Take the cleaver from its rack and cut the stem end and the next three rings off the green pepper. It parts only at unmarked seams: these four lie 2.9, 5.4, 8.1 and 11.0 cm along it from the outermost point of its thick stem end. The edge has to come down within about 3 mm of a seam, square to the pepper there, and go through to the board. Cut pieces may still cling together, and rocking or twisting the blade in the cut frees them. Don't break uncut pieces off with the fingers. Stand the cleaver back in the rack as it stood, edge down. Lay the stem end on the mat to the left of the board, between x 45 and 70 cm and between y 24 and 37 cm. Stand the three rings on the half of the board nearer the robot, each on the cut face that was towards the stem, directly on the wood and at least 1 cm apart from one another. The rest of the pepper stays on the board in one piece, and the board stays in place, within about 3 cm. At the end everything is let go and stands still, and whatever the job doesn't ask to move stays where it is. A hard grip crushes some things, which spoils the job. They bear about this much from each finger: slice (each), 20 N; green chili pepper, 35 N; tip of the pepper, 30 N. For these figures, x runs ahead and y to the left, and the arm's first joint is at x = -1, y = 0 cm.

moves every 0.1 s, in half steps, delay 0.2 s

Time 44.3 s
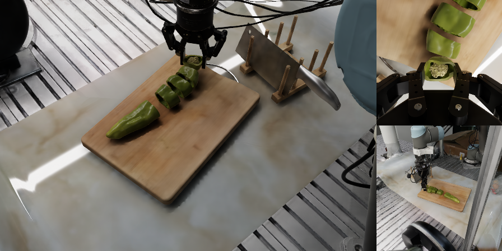C553 R504663424500600499598500480045

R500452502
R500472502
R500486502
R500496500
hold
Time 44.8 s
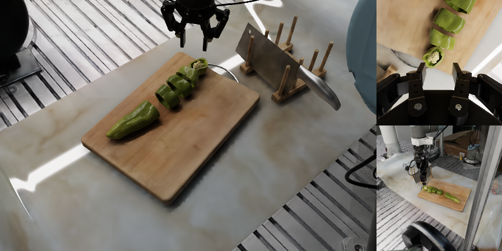C553 R504652424500600499598500480045

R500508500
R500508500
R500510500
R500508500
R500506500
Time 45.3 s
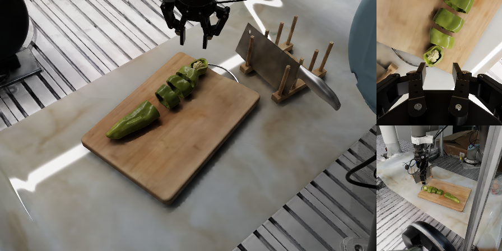C553 R504652424499600500598501480045

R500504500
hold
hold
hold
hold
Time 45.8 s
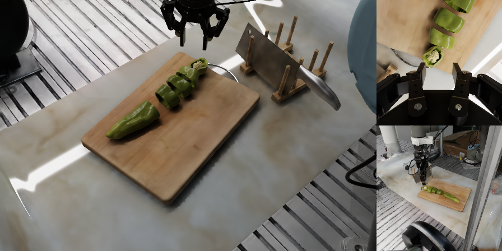C553 R504653424500600500598500480045

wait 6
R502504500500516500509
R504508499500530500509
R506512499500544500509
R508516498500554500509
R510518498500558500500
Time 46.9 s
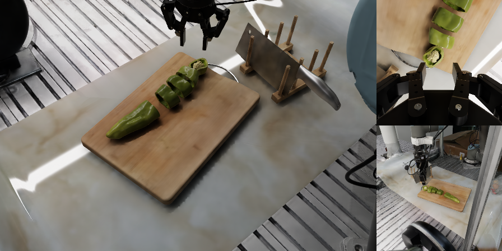C553 R504653424500600500596500473051

R510518498500562500500
R510518498500562500500
R510518498500562500500
R510518498500562500500
R510518498500562500500
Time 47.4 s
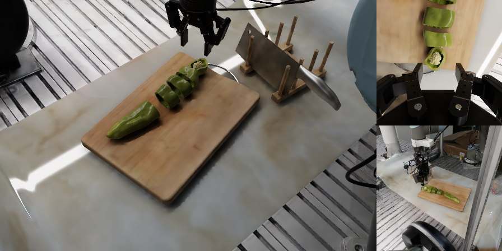C553 R506656424500600500582500442054

R510518498500564500500
R510518498500564500500
R508518498500564500500
R508518498500562500500
R506524499500548500500
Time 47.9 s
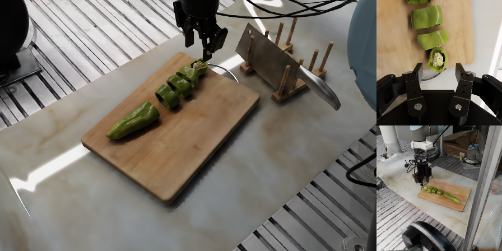C553 R507658424500600500561500421054

R504534499500532500500
R504542497500520500500
R502548498500510500500
R502552498
R502552498
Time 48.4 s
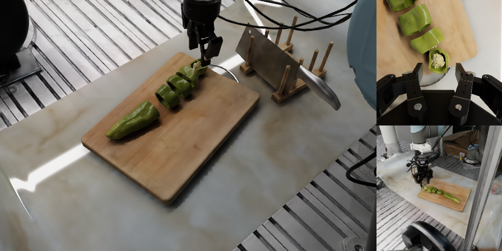C553 R508662424499600500544500410054

R502550498
R502540498
R502530498
R502520498500502498480
R502512498500502498480
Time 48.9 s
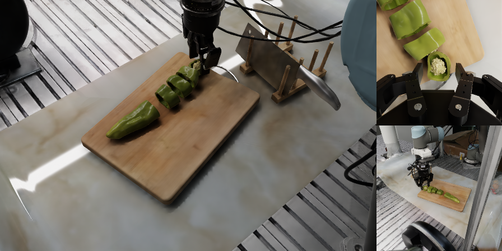C553 R508669424499600500543501410054

R502508498500502498480
R502506498
R500468498500500500490
R500432498
R500396498
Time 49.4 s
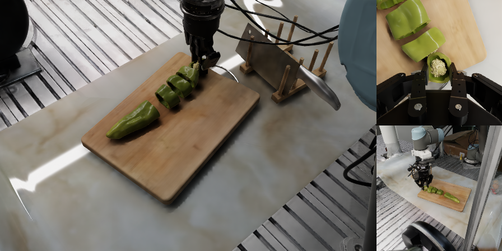C553 R508670424500600500542500409034

R498366502
R498390500
R498420500
R498450500
R498470500
